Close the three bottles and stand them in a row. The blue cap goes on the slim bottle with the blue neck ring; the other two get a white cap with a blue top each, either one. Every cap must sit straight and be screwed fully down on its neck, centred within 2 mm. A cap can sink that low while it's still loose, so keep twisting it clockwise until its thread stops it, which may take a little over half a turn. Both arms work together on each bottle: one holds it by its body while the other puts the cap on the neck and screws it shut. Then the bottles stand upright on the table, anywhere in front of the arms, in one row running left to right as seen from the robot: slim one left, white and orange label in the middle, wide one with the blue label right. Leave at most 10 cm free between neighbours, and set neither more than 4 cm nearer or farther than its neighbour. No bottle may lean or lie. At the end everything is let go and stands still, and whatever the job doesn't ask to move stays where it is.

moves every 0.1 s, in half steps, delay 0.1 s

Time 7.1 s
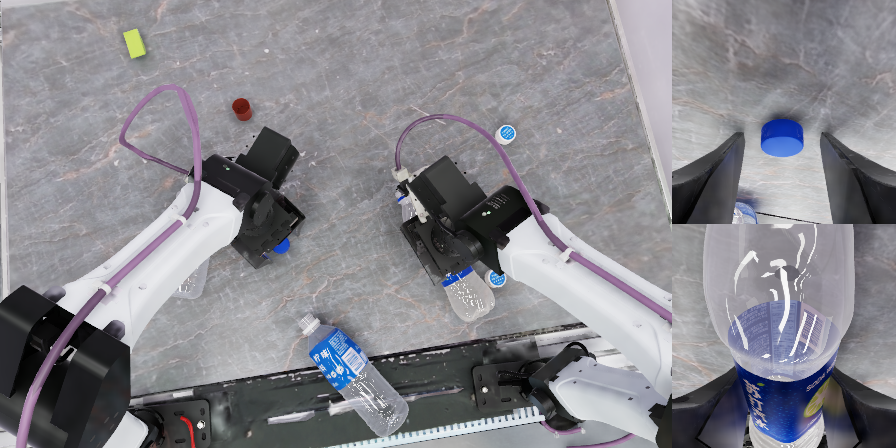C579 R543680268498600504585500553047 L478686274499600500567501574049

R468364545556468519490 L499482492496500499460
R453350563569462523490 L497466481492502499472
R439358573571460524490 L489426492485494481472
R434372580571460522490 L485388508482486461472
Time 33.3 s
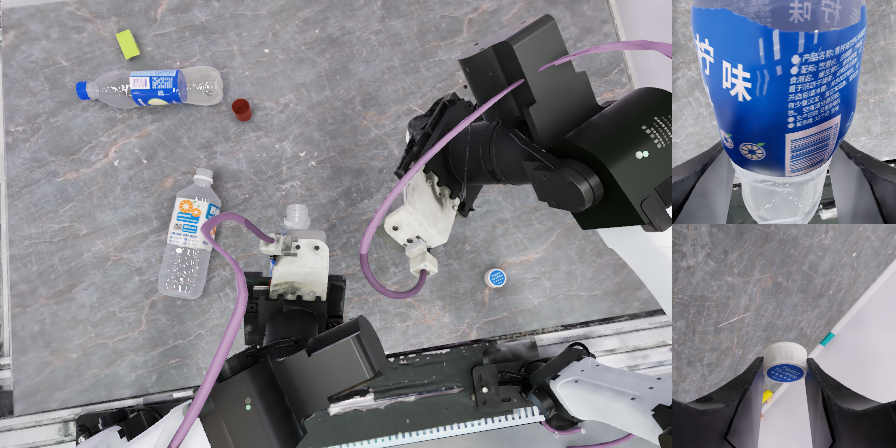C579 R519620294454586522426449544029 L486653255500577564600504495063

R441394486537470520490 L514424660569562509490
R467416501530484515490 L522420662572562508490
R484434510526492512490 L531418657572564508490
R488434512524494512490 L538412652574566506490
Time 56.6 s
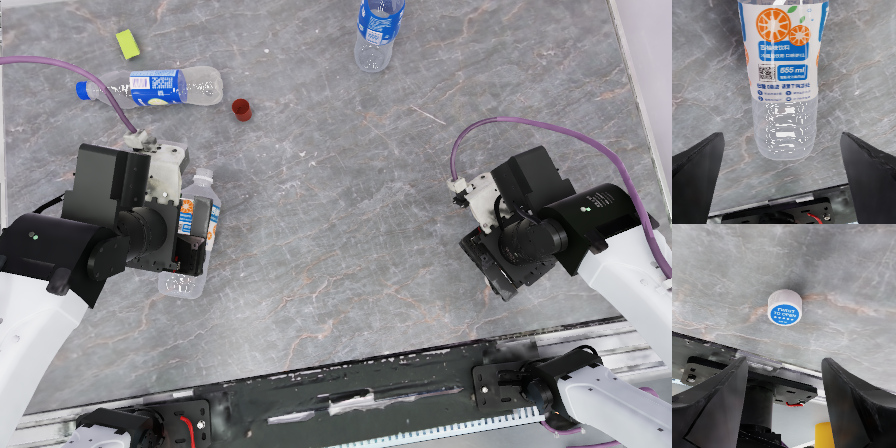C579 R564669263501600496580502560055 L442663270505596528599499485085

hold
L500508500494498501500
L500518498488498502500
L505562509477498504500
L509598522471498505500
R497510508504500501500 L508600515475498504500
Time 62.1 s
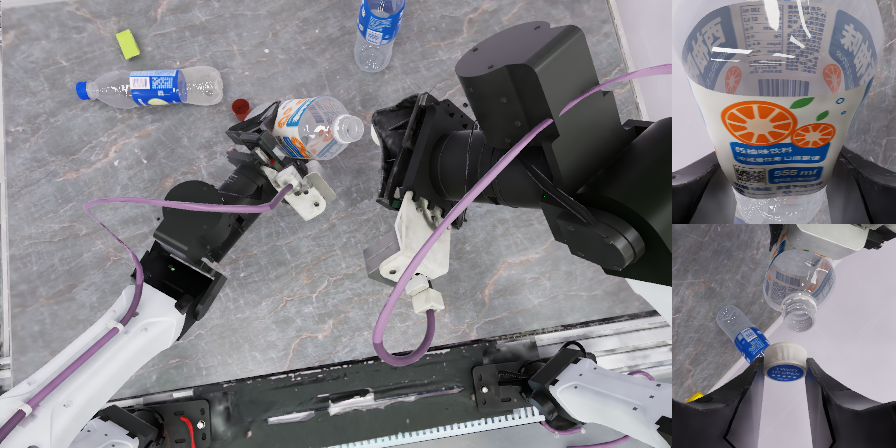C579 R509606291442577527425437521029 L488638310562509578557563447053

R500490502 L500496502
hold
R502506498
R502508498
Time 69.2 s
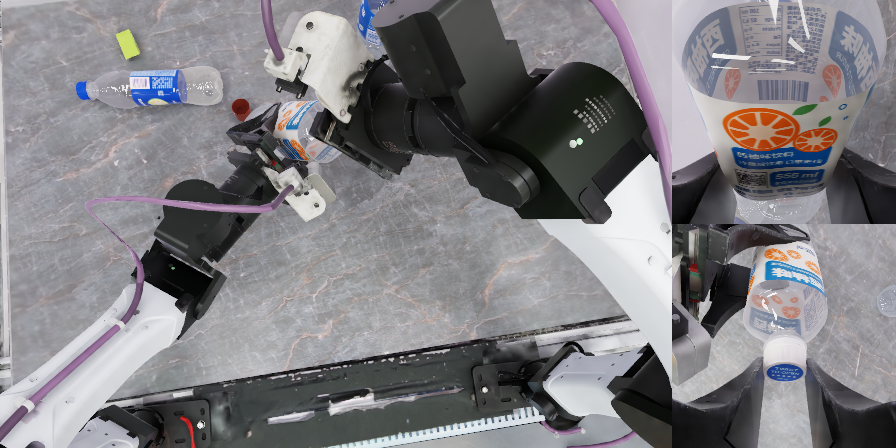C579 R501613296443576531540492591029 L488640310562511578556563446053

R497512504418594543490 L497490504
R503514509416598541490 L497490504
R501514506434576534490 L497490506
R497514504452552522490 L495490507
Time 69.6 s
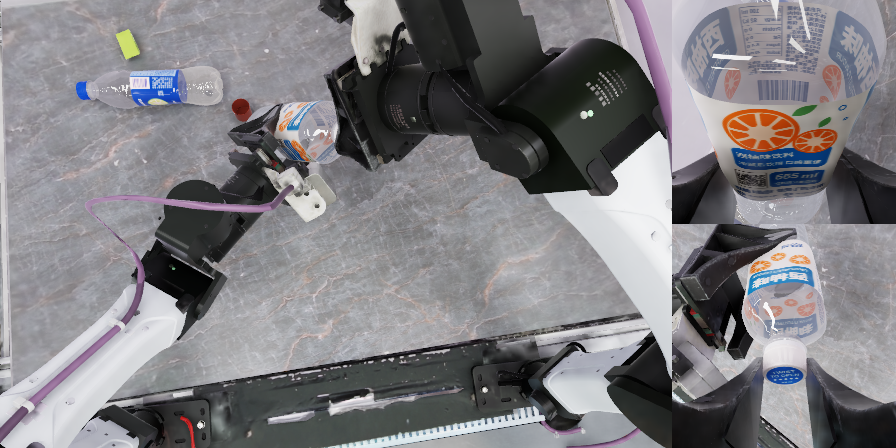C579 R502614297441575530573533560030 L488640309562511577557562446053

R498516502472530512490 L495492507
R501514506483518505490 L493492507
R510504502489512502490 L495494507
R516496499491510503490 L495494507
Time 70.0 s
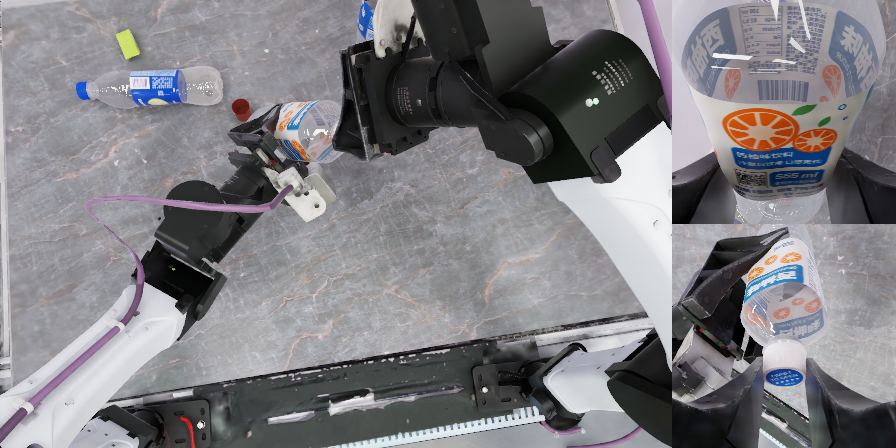C579 R502614298441575529577540550029 L488640309562511577557562446053

R523488494491508503490 L495494507
R530480489491508503490 L495494505
R527480486492508501490 L495494505
R524482488492506501490 L493496507
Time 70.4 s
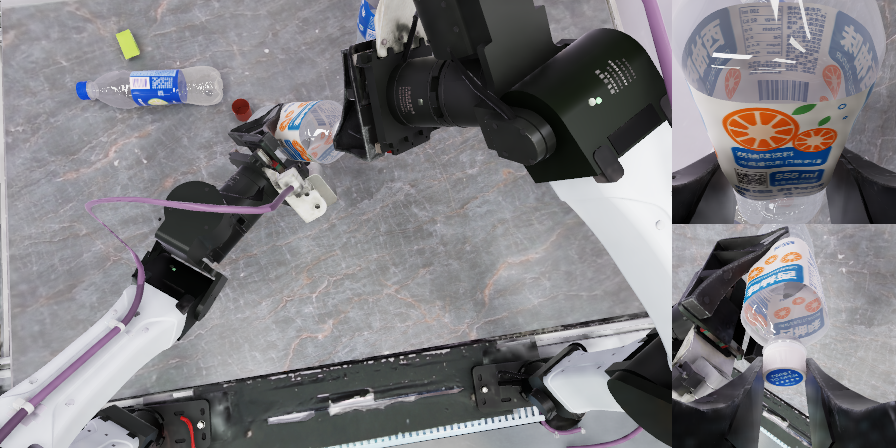C579 R502614297441575529577541549029 L489639309563510577557562446053

R522486489494506501490 L491500507
R520492491492506501490 L491506507497494504490
R520496491492506501490 L491510507495494503490
R520496491492506501490 L491510507495496503490
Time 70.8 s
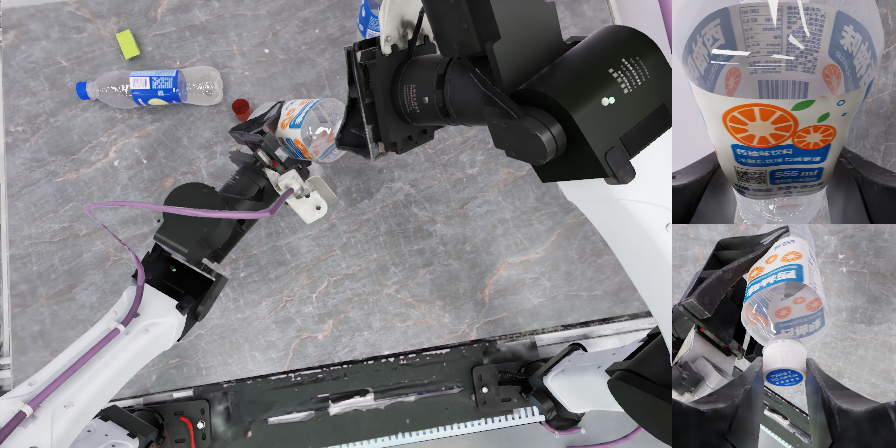C579 R503612297441575529577541549029 L489637309563508577557563447053

R520496489492506501490 L491512505495496503490
R518498489492506499490 L491512505496496501490
R516498488494506499490 L491514503496496501490
R514498488496506497490 L491512505496496501490
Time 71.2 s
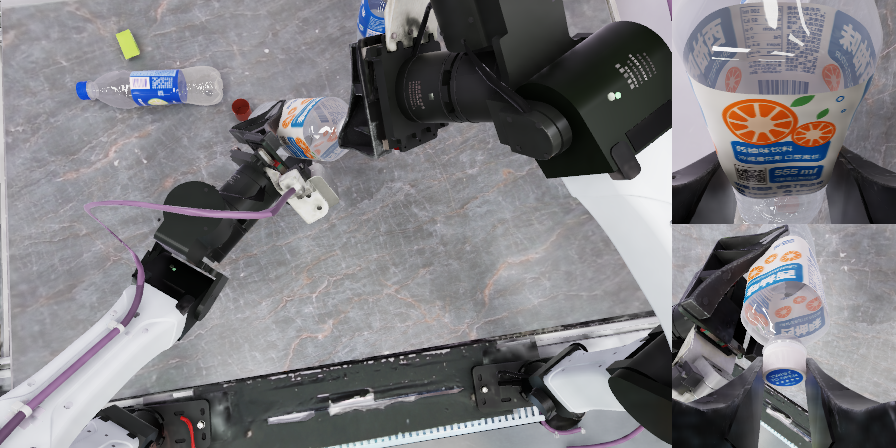C579 R503612297440575528576543548029 L490637309564508577556563447053

R512496490 L489512504496496501490
R510498491 L489512504496494501490
R507498493 L489514504496494501490
R505498495 L489516502496494501490
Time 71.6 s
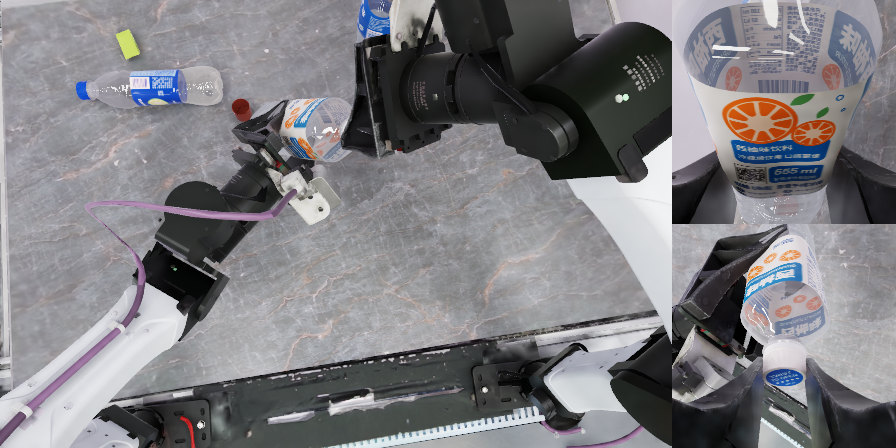C579 R504611297441575529577543546029 L491636309565507576556563446053

R505500497 L487516504496494501490
L487516504496494501490
L487516504496494501490
L487516504496494501490
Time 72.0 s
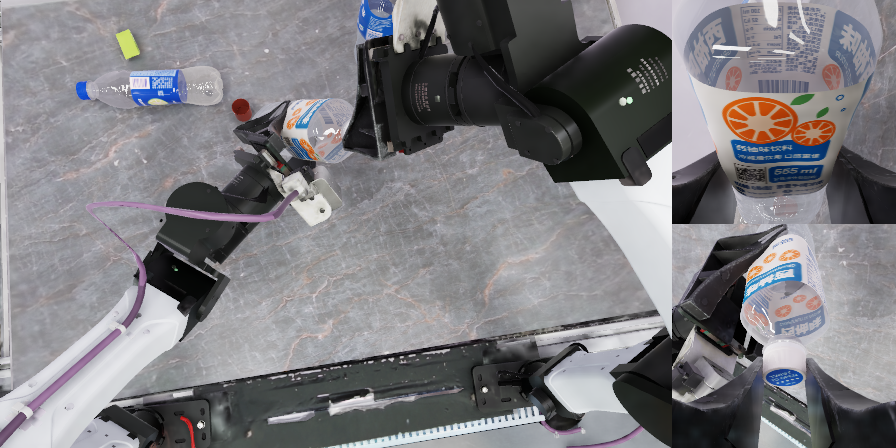C579 R505611296441575529578543545029 L491636309565507576556563446053

L485516506496494501490
L487516504496494501490
R495494503500498500527 L487516504496494501490
R491488507500498500527 L487516504496494501490
R505476497498496498525 L487516506496496501490
R507454505508494501500 L510530489493510505490
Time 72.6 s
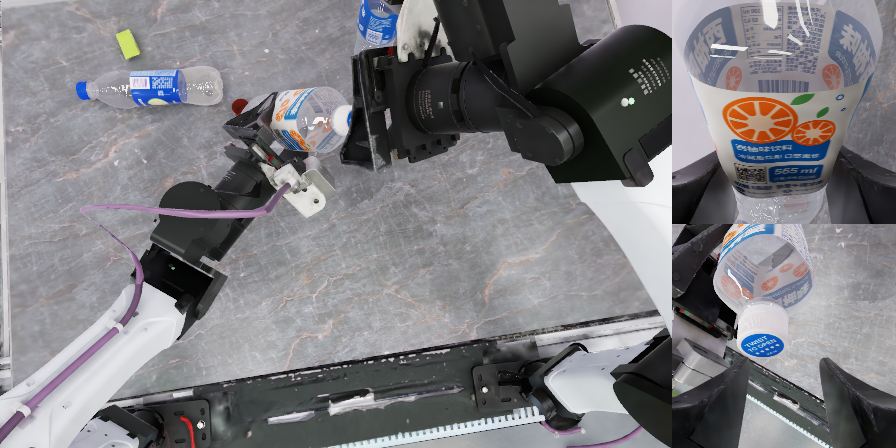C579 R507613293444579525580544541054 L486634312558503581562564454053

R514424500522492512500 L521544493485508491490
R522404491532492517500 L517552507482500477490
R511416498534492518500 L520564552476490462490
R499424504534490518500 L523580593471484457490
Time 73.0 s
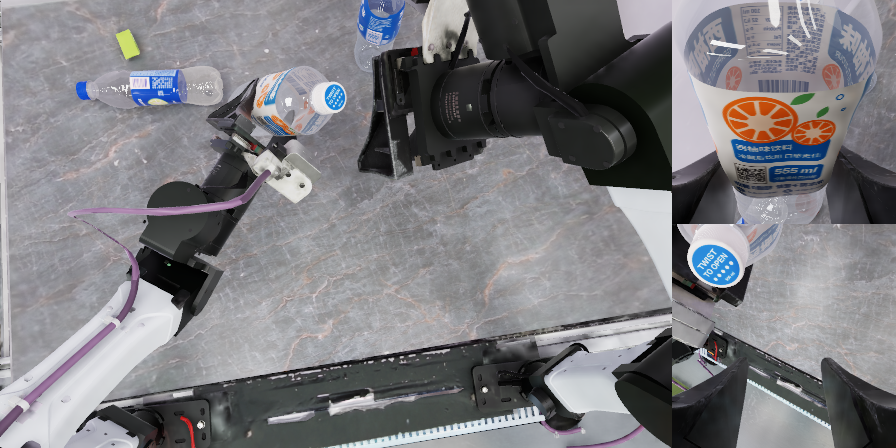C579 R513606288445580526581544538055 L482631316549495587574555462053

R485444516530488515500 L529580630471480453490
R477466529524488512500 L533564645476480449490
R474474534523488510500 L535566646480480448490
R472474536523488510500 L535580644480480448490
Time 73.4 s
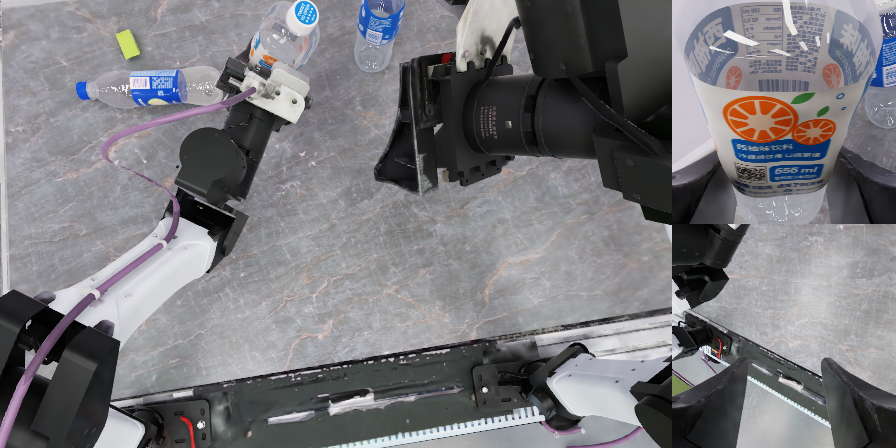C579 R514602286443577528580544540055 L480636338531491594590534473053

R474474534523490510500 L534610625480478446490
R474476534520492511500 L535636609478478446490
R477480529516494511500 L540650563480490462490
R482484523513496508500 L548650526481502481490
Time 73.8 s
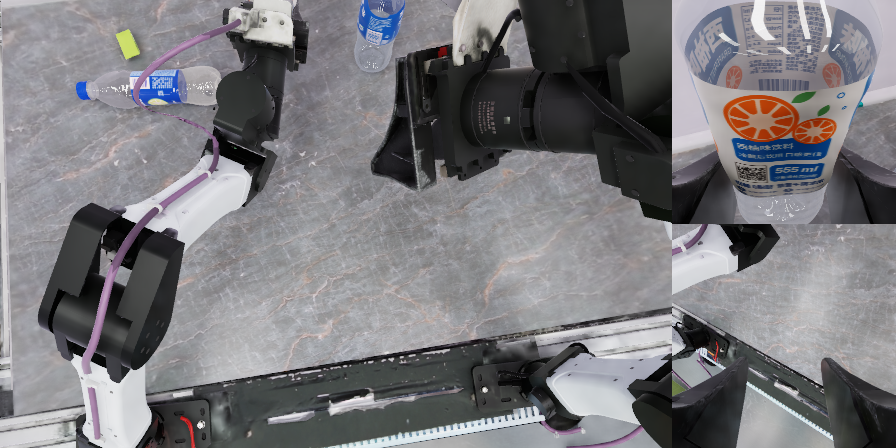C579 R513600288441575530578543545055 L479644360508484598600504492053

R487488516507498505500 L553640499482512497490
R492492511 L556624493485518504490
R497496504 L554606493487520508490
L558598491486522510490
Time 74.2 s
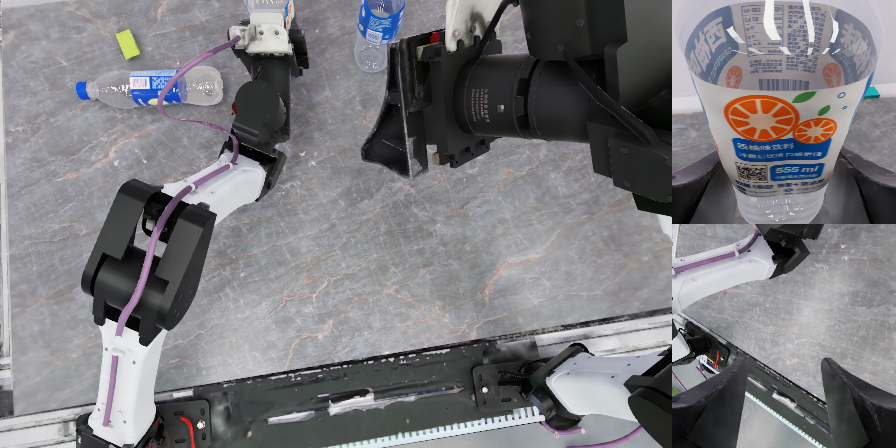C579 R510599291438572532576543549055 L477658362499486599600494500053

R505500497 L558582489484522512490
R505502497 L558568489486524514490
R505502497 L558560489484524514490
R503502494 L560560490484524514490
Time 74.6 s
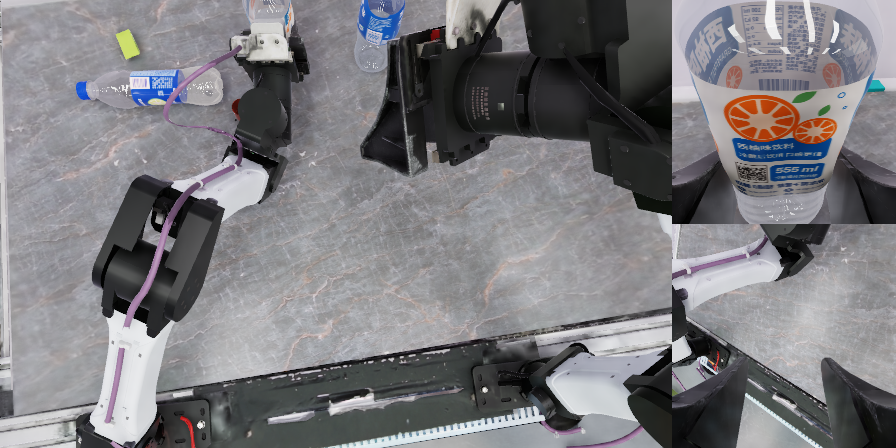C579 R510598291438572533576543549055 L477662362498486599600493500053

R503502494 L560562490484524514490
R503502494 L560564490483524515490
R503502494 L557562489484522514490
R503502494 L552556490484522514490
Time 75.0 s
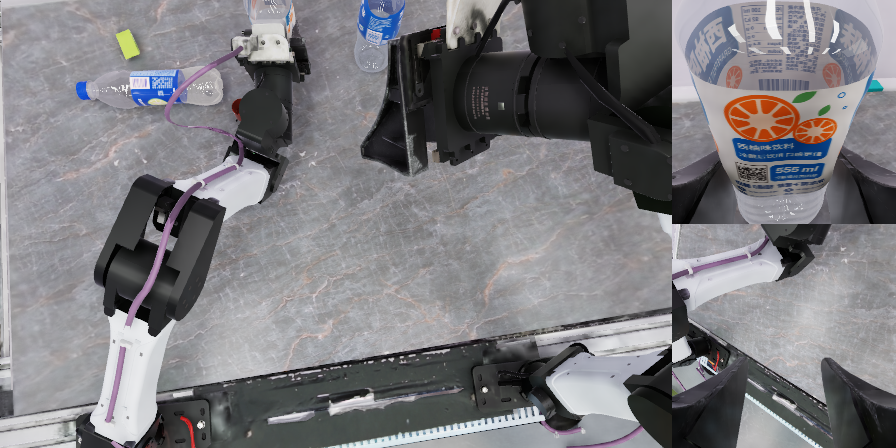C579 R511598291438572533576543549055 L479664362501487599600493498053

R503502494 L540540492488518512490
R503502496 L521520497492512509490
R503502494 L506510499495506505490
R503502496 L500510500495502503490
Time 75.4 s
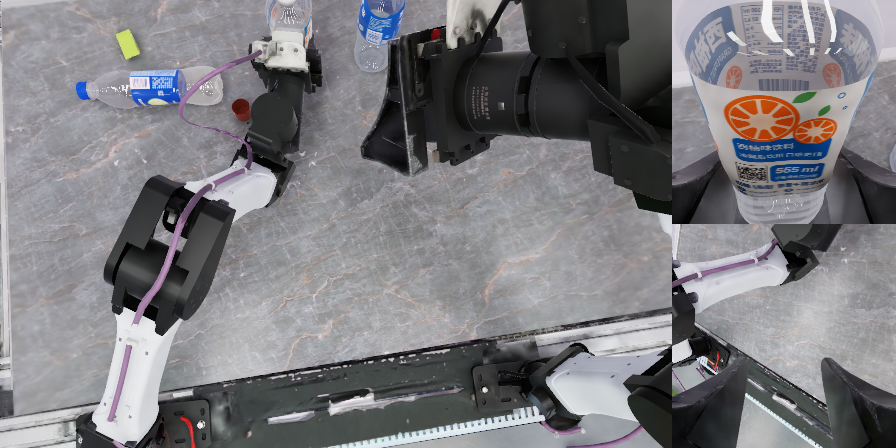C579 R511598291438572533576543548055 L484668361509491599600497491053

R503502496 L498510500
L496510499
L496510499
L496510499
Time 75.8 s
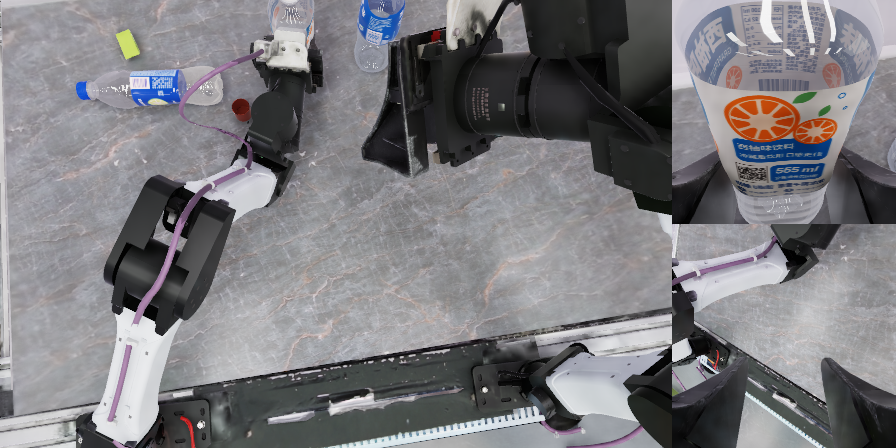C579 R511599291439572532576543548055 L484668361509491599600498491053

L496510499
L496510499
L496510499
L496510499
L496510499
L496508499
L496508499496500501533
L496508499498500502533
L496506499498500500531
L500482500507500495500
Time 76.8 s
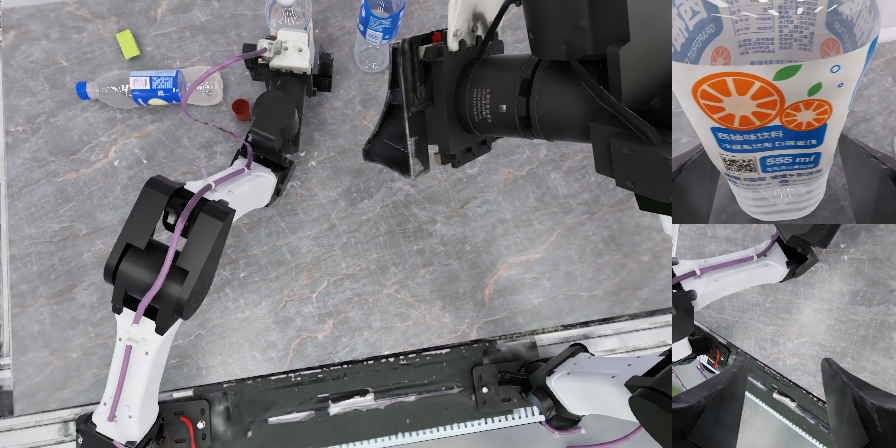C579 R511599290439572532576543548055 L484672361510498600600500490084

L500470500513500494500
L500470500513500494500
L500470500513500494500
L497474491505498495500
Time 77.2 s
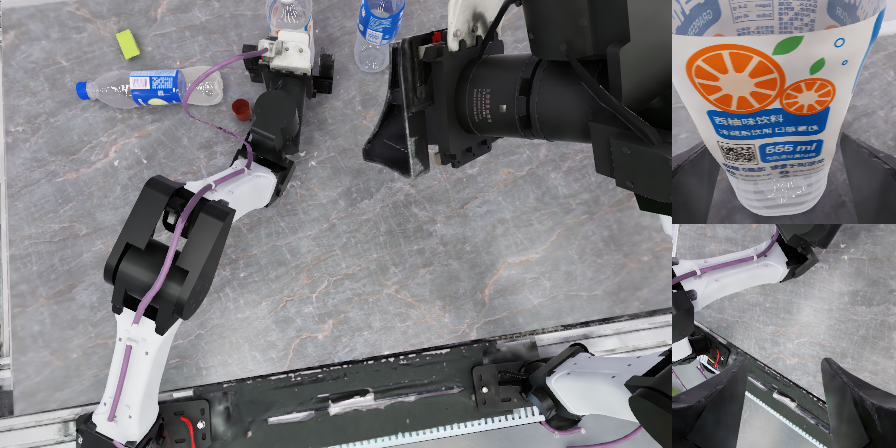C579 R511599290439572532576543548055 L484673361510498600600500490085

L497480481496498497500
L491474446480498501500
L487448417467496501500
L487406396465488488500
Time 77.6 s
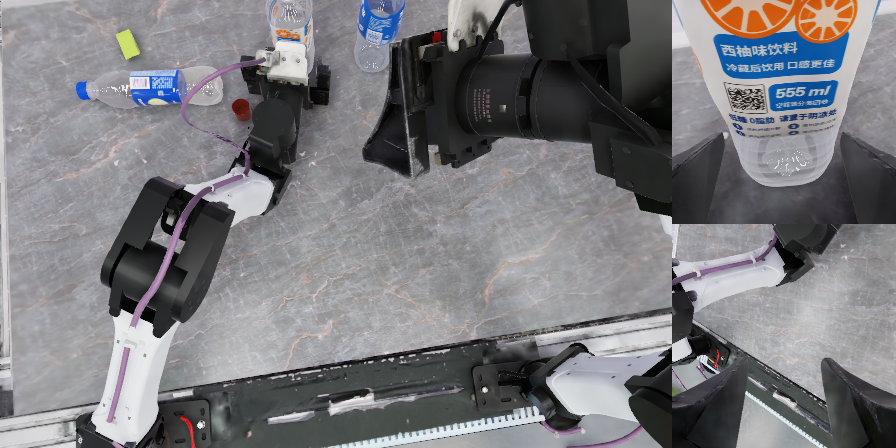C579 R511599290439572532576543548055 L481679353510510599600501490085

L491378393467480476500
L479402395462464457500
L457454394452450448500
L424498408443438442500
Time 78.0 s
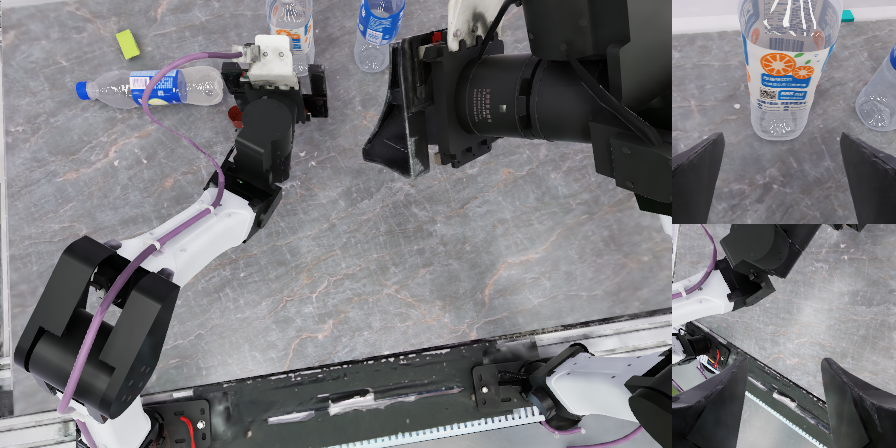C579 R511599290439572532576543548055 L481657339504520598598482500085

L400520419437432439500
L382522442437428437500
L370510464440424433500
L365490494446420432500
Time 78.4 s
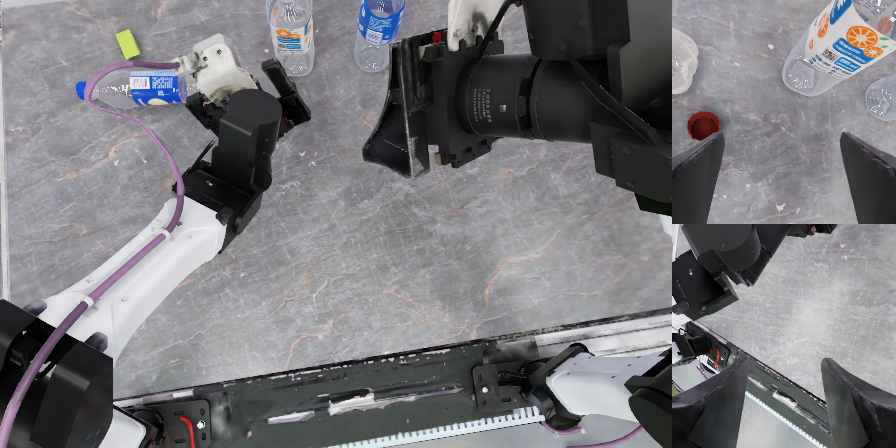C579 R511599290439572532576543548055 L470660330488546588587462531085

L374482502449422431500
L388490504447426428500
L394514505443428428500
L398550504437430429500
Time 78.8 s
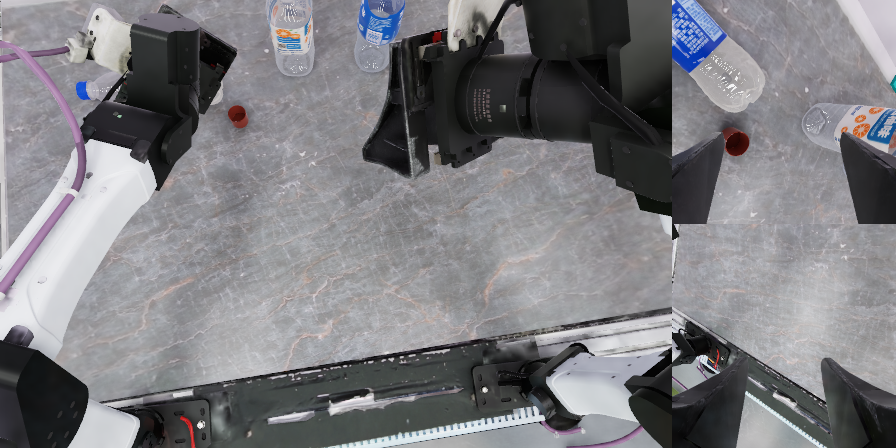C579 R511599290439572532576543548055 L447651338478569569545444570085

L399570500435432428500
L413568500447442441500
L425558502459452451500
L461538488471472469500
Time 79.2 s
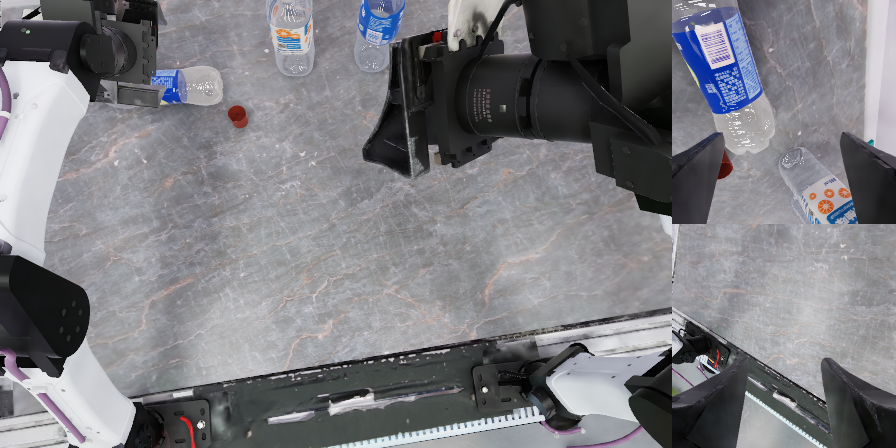C579 R511599290439572532576543548055 L431659343483586548506452588085

L489518482481486483500
L510504477487496492500
L513496482490500496500
L510494487492500499500
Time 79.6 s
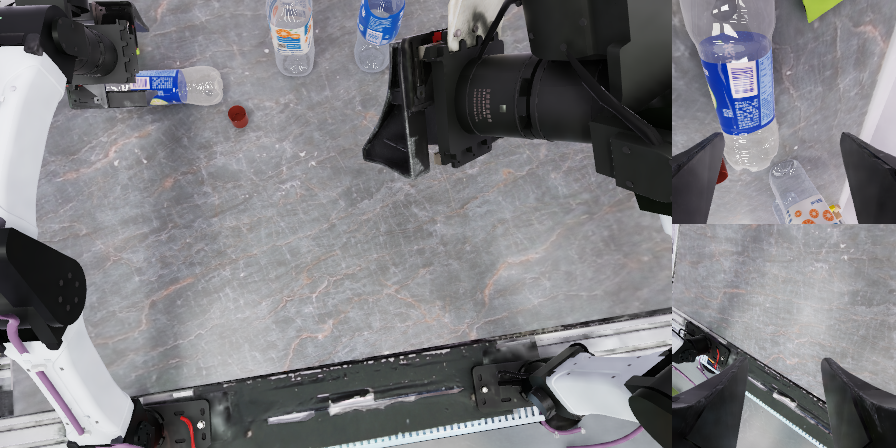C579 R511599290439572532576543548055 L426663343488591540493459591085

L508494489494500501500
L507496493
L505508493
L501510494
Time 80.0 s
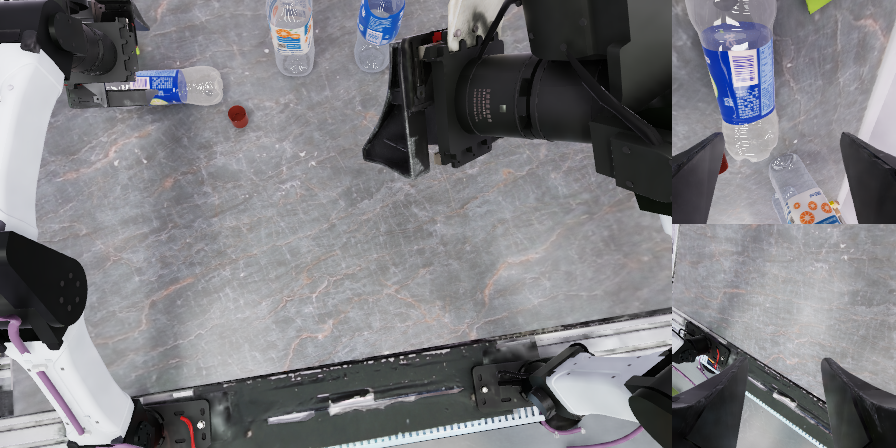C579 R511599290439572532576543548055 L428662342489592538493461592085

L496506499
L494504501
L493500503
L493498503
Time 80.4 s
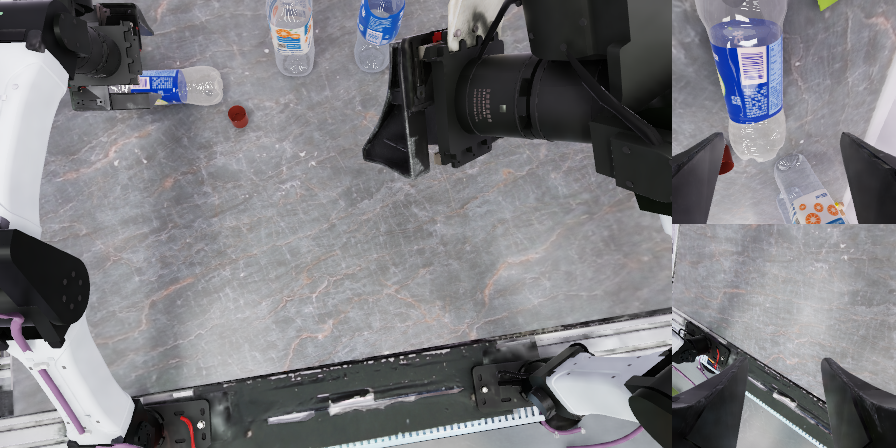C579 R511599290439572532576543548055 L428663341489592537493462592085

L495498503
L496498501
L498498502
hold
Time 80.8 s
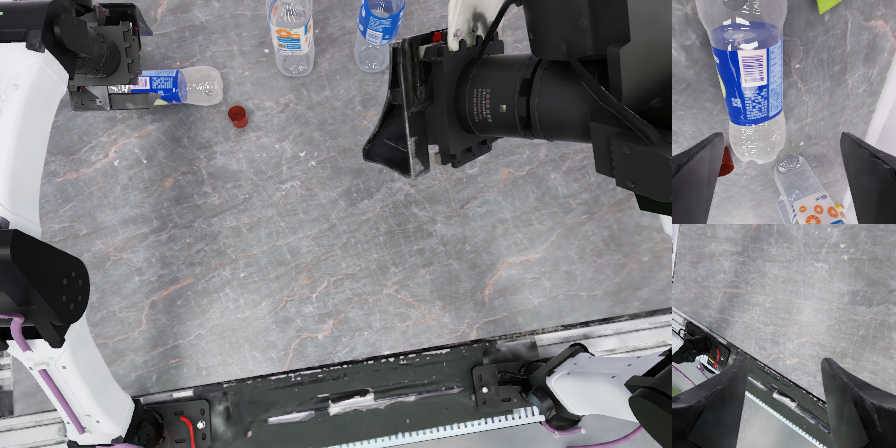C579 R511599290439572532576543548055 L428663341488592537493462592085

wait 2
L500518502496502499500
L498538502490502498500
L498564502482502499500
L498584498474502500500
L500588490472502499500
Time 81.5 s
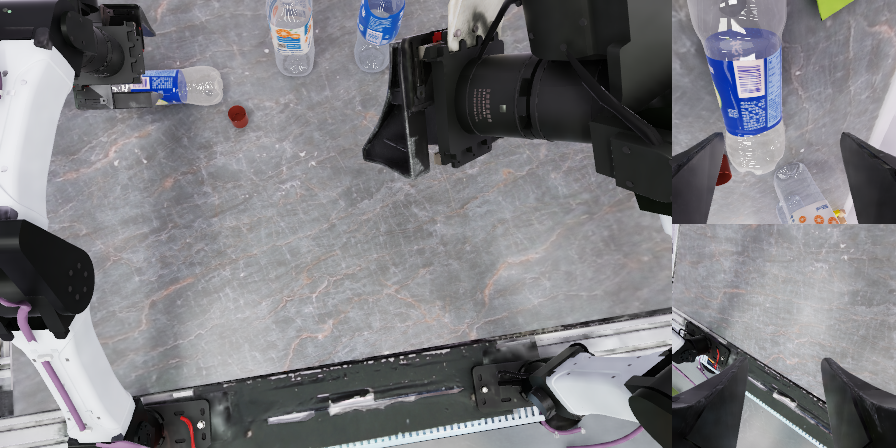C579 R511599290439572532576543548055 L428669343488594533493466594085

L499580482472502499500
L497560479476502500500
L499546484480502501500
L499526484486502500500
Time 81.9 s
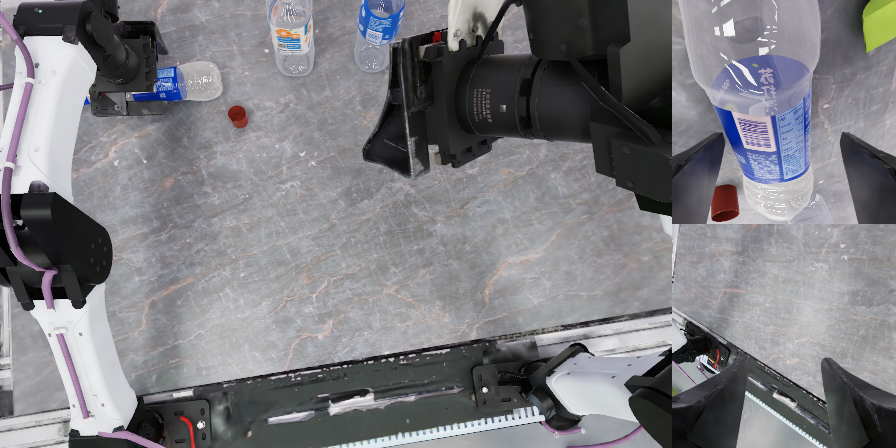C579 R511599290439572532576543548055 L428679343488596524493475597085

L499514482488502500500
L497508481490502500500
L499504484492502501500
L498506486492502501500
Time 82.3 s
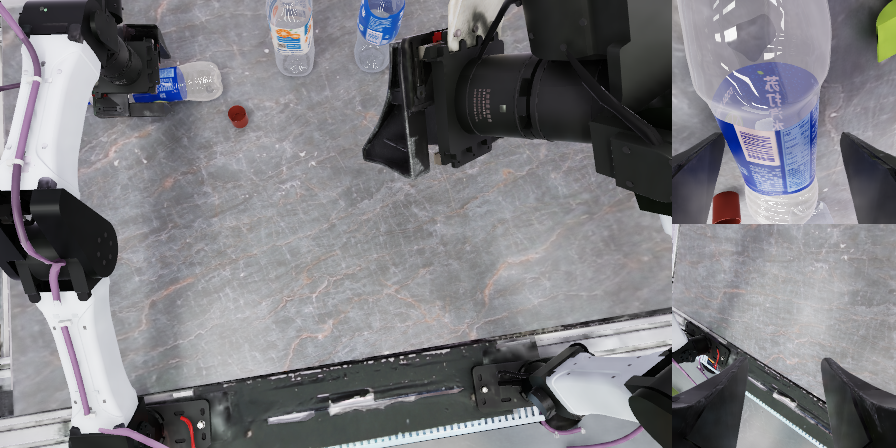C579 R511599290439572532576543548055 L428681342488597521493478597085

L498508486492502501500
L498508488494502499500
L497506491
L499504494498502500460
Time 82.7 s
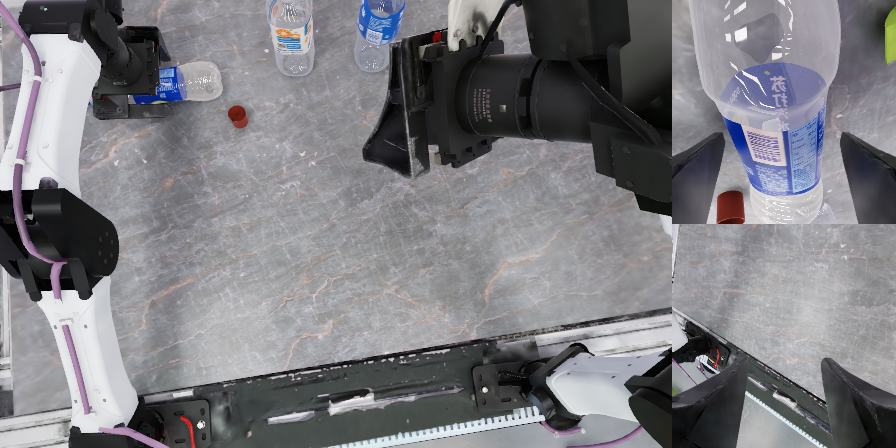C579 R511599290439572532576543548055 L428682341488597519493480598085

L501504494498502500460
L503504496498502500460
L501504496498500500460
L501502496498500500460
